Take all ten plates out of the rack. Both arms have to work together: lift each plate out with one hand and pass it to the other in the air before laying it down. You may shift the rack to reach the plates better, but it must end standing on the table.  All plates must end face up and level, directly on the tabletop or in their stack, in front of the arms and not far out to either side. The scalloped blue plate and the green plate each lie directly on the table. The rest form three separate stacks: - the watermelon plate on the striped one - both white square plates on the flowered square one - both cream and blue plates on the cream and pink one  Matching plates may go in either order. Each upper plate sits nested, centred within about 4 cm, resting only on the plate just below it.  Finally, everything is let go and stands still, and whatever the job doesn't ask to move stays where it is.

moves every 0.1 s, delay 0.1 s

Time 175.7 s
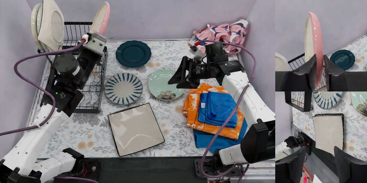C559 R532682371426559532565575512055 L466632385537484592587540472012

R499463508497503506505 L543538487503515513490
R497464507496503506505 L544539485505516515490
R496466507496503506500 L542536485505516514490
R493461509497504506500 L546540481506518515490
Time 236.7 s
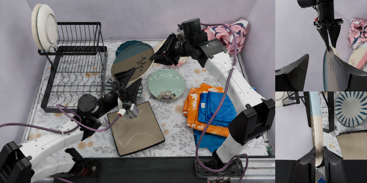C559 R511664388431557545559580489014 L498652360584469545545586476049

R502467497504500506490 L468569511480486513517
R502465498505501506490 L476573519478486515509
R502463497506500507490 L487580532475485517506
R502463498506500507490 L491587538472485518500
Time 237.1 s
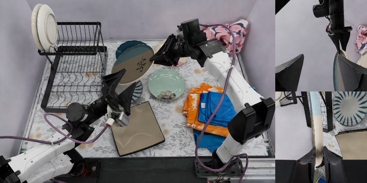C559 R511665388432558544560579487014 L491646352582460540550585483067

R502463497506500507490 L491587538472484518500
R502465497505500507490 L491586538473484518500
R501472496504500506490 L491580534474485517500
R500481494502500505490 L478565521477487513500
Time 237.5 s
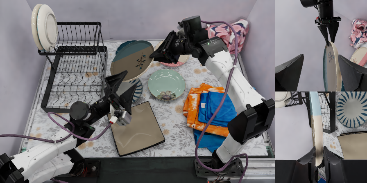C559 R510660388431555546558581490014 L492655356583468546545586478067

R501486494501500504490 L465549507481489509500
R502489496 L464537499484491506500
R504495501501501502490 L463525501483493500500
R507501507501503501490 L465525510478494498500
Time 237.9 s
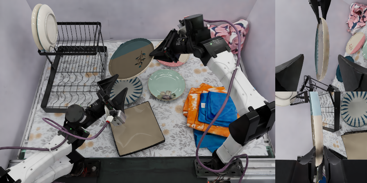C559 R510656386429552546555583491014 L482660357579473555546586477067

R507506510500503500490 L471530515476495499500
R512514519501506500490 L471529519473496496494
R516519525502509501490 L473522518472498492494
R517523527502509501490 L473516518474498491500
